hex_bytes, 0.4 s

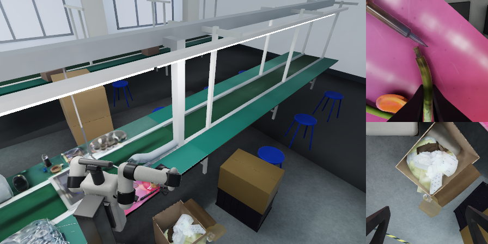R -121 1283 1045, 0 100 -1, 16 1 99, 89. L -433 1439 1047, 3 100 5, -24 5 -97, 10. Camera 1439, 0 55 83, 100 0 0

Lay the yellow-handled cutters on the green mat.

80080080080080080002180383F6AD800800800FFF
